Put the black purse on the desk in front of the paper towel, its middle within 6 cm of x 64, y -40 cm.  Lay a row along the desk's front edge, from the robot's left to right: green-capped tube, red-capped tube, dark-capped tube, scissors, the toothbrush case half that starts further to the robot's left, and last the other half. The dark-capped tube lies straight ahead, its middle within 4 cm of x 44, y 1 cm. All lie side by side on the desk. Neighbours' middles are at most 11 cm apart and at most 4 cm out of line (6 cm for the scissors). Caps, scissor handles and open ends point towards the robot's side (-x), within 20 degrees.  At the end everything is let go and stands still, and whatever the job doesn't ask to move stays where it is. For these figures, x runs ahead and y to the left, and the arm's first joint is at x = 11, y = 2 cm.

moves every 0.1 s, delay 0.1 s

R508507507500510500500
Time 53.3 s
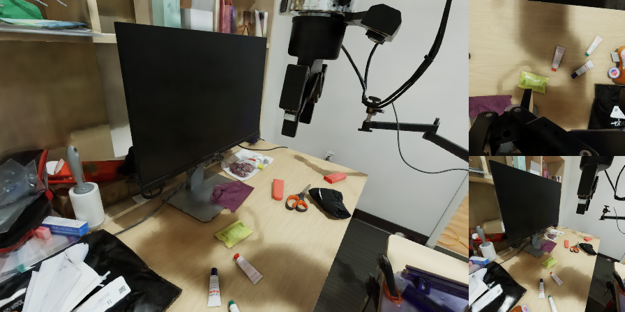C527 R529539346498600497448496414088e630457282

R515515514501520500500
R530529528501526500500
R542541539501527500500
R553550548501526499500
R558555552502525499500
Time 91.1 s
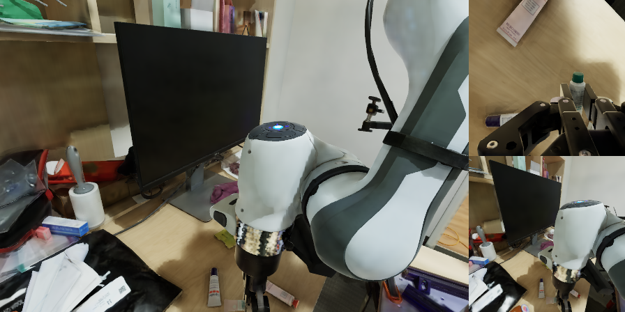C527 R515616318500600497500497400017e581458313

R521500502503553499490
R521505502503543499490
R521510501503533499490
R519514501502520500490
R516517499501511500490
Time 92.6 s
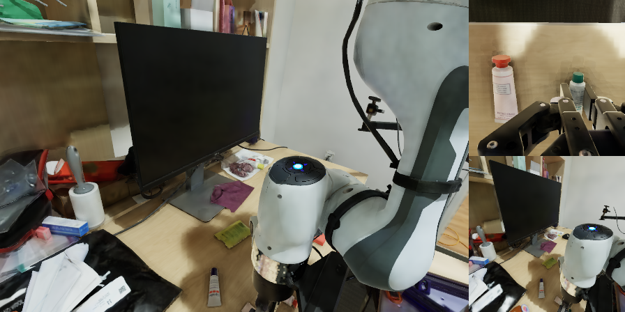C527 R524628318500600499441499419017e572463318

hold
hold
R501500500500500500520
R501501500500500500520
R501501499500500500520
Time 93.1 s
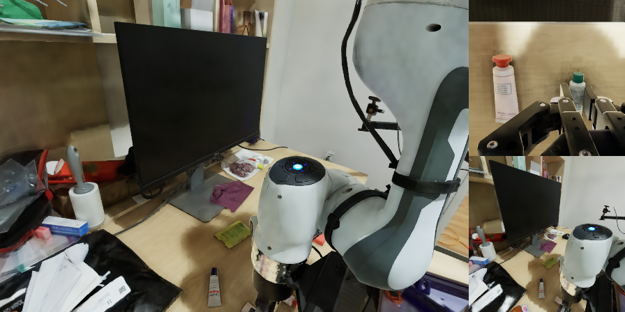C527 R524628318500600499441500419021e571464318

R501501499500500500512
hold
hold
hold
hold
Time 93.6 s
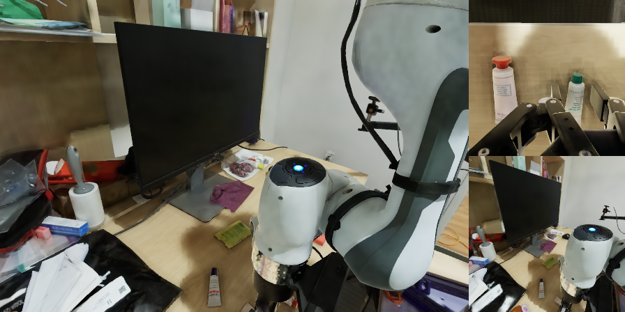C527 R524628318500600499441500419036e572463318

R500487501
R499474501
R498465503500497500500
R503459509502493499500
R506461514503484498507
R508465517504476497507
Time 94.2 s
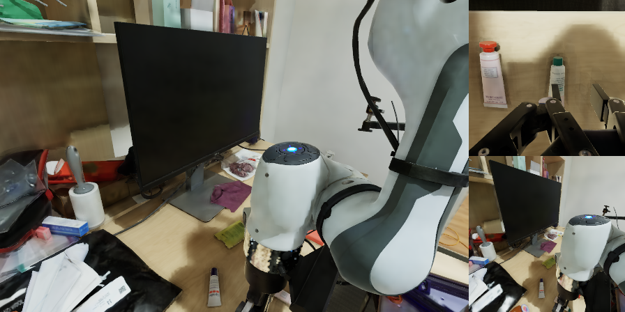C527 R518621316498600496442495418038e577460316

R505470519504466496500
R501473520503459496500
R494476521503453496500
R487478522502450496500
R483482522501448495500
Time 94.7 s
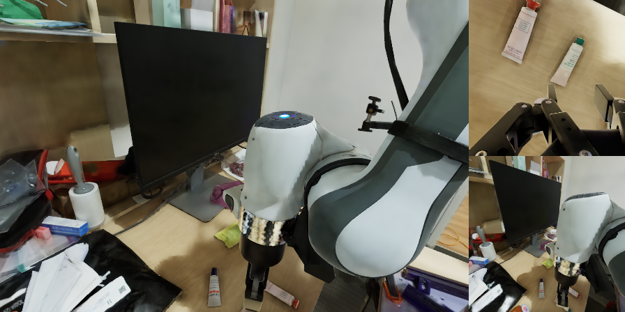C527 R516612322500600499483499401043e584456307

R481485522501447495500
R481489522501446495500
R480494521500446495500
R480498520500446495500
R479501519500446495500
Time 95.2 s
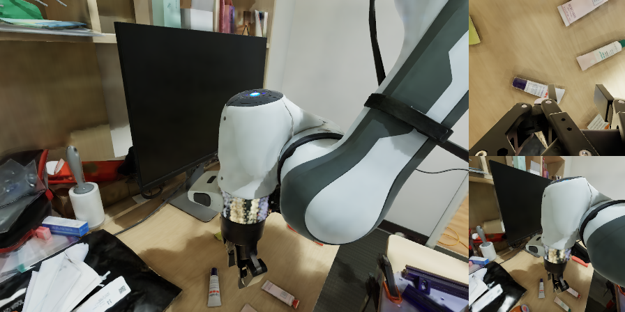C527 R508607329503600504547502412043e584457309

R480503519500446495500
R480504518500446495500
R482505517500446496500
R483506517500446496500
R486509515501450497500
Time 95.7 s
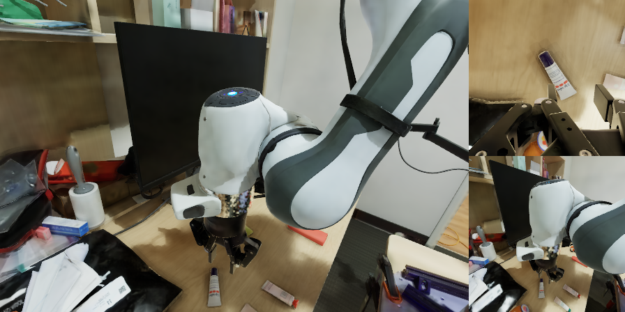C527 R501608334502600509592502461043e580459316

R488512513501453497500
R492510508500468498500
R494506505499481499500
R495502503498490500500
R495499503499494501500
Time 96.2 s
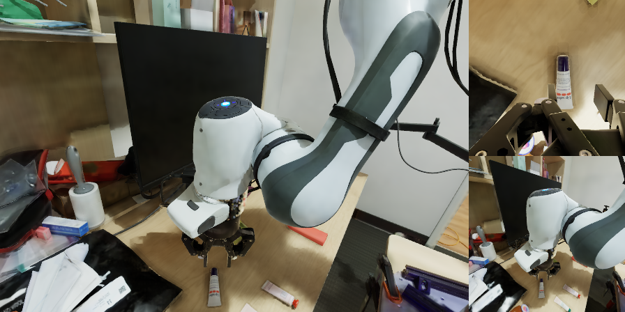C527 R499611337501599512600499503043e578462323

R496498503499496501500
R497498503499497501500
R498499502
hold
R499500498
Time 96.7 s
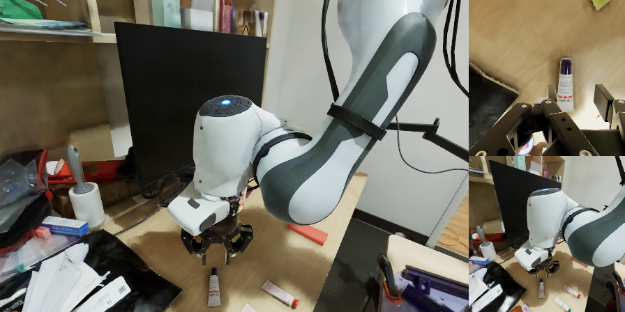C527 R498611338500599511600499507043e578462324

R499500497
R499500498
hold
hold
hold
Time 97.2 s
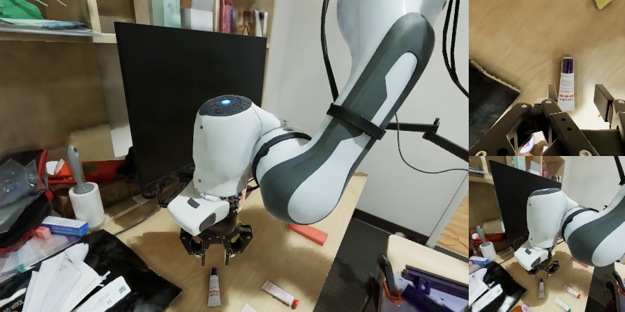C527 R498611338499599511600500508043e578463325

hold
R501511501
R500523502500499500500
R500532504
R498539504500499500500
R497539502
R496536502
R495529502
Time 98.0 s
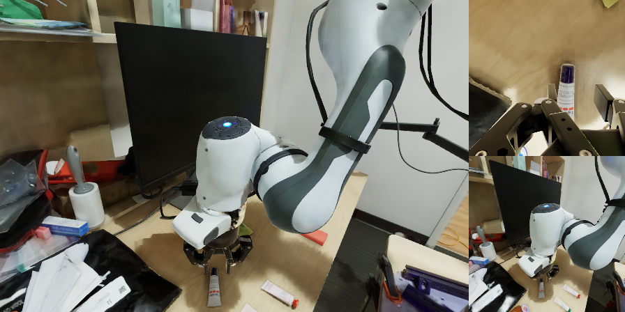C527 R499621339500600510599499510043e573468331

R495523502
R496515502
R497509502
R497504502
R498502502
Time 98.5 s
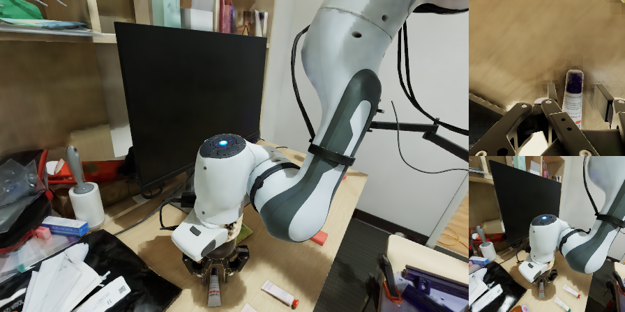C527 R498628339500600508600499510043e569473336

R499502501
hold
hold
hold
R500500501500500500460
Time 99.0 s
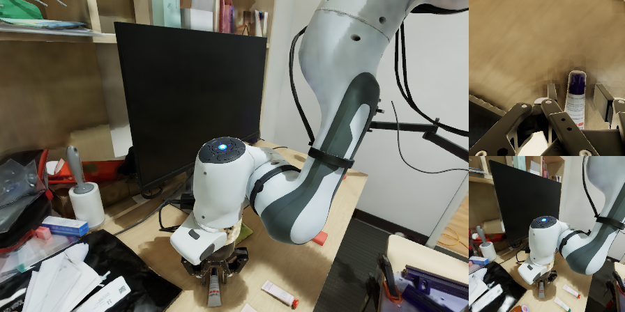C527 R497628339500599510600499509043e568473335

R500500502500500500460
R500500501500500500460
R501500501500500500469
R501500500500500500478
R501500500500500500483
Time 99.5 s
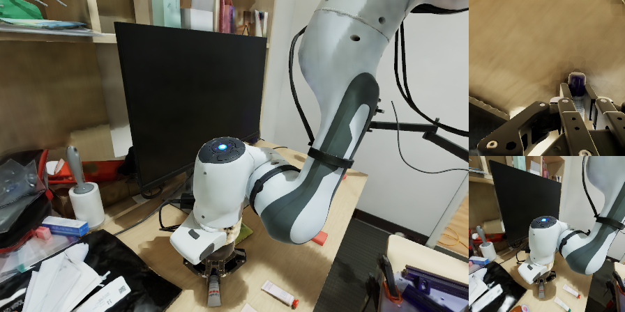C527 R497628340500599511600500509017e568473335

R501500500500500500483
R503486500500500500483
R505473500
R512465501500516500490
R521461502500530499490
R532464503501541498490
R538469502501547497490
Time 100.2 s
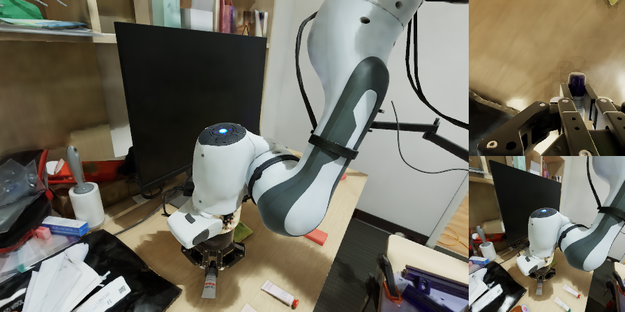C527 R496622340499600509600502491017e571469332

R541474501501550496490
R542477501501551496490
R543480501501551496490
R543482501501552497490
R545485501501552497490
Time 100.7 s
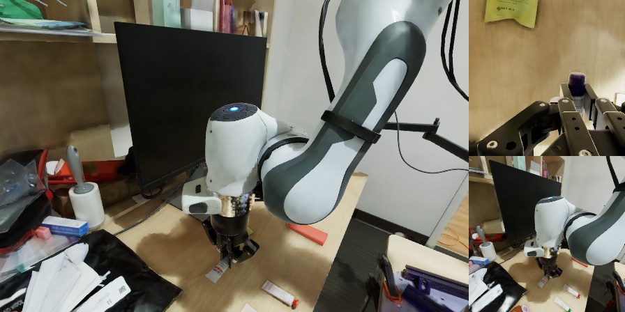C527 R506615342505600506575500434017e578462323

R546486501501552497490
R547488501501552496490
R547489502501552496490
R548491502501551496490
R548492503501551497490
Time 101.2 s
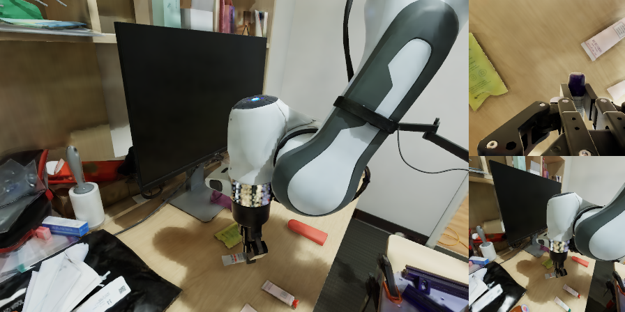C527 R517612343508600501519499402017e583458317

R550495503500552497490
R550498503500552497490
R553505503500547498490
R555512503501541498490
R549521501501527499490
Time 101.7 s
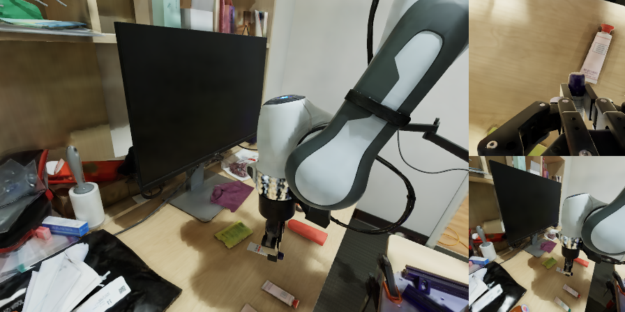C527 R532613345509599494457498410017e587456313

R541527500501516499490
R528527498500507499490
R518528496499504499490
R511526495498502499490
R507524495
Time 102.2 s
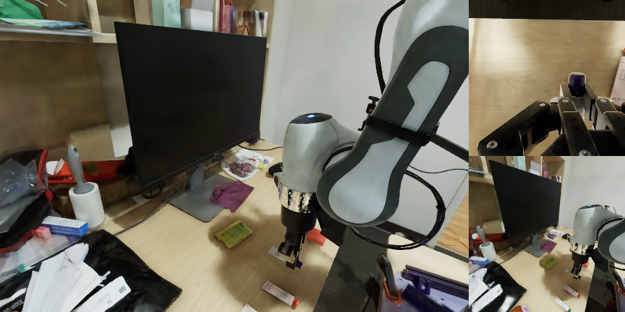C527 R543621347508600495442501419017e587458318

R504520495
R501516496
R499511498
R499507499
R500504499
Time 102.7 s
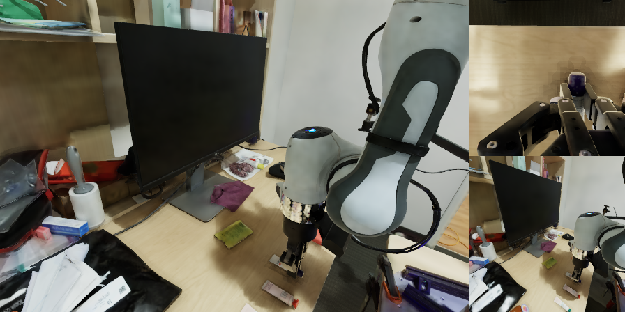C527 R545627346508600494441500419017e584461325

R500503499
R501502498
R501502498
R501502499499500499520
R501501500500500499520
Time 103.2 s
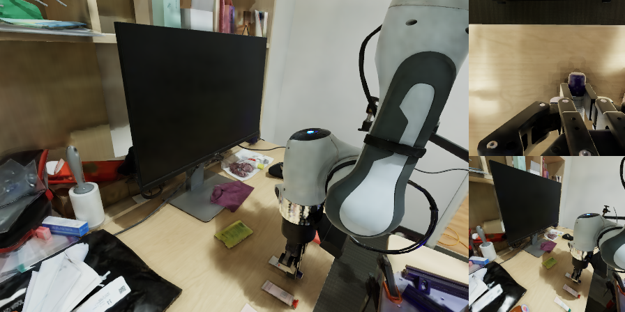C527 R544627346508599494441499419017e583462326

R501501500500500499520
R502500500500500499512
hold
hold
hold
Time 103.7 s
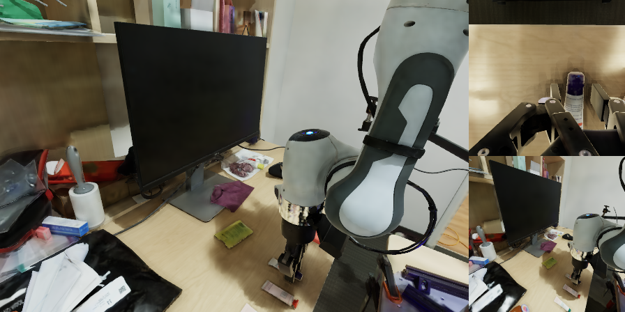C527 R544628346508599493441499419037e583462327

hold
hold
hold
hold
R501485503
R501470505
